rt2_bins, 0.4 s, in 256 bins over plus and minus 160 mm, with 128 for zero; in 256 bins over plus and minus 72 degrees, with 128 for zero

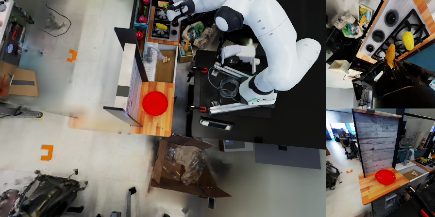R 569 -565 118, 27 -33 -91, 78 63 1, 23. Camera 507 392 1144, 1 -21 -98, -99 -13 2

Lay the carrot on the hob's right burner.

0 130 124 95 128 128 128 255
